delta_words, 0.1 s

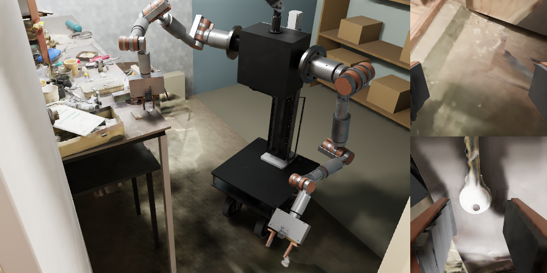R -249 765 1392, -1 100 5, -96 0 -27, 33. L 288 1174 947, -48 68 -56, -76 0 65, 72. Base. Head -40 35. Camera 788, 0 56 83, 100 0 0

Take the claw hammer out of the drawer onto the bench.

R right 1 up 15 away 1 tipnear 1 close 1 L right 0 tipaway 0 B500500500 E500499
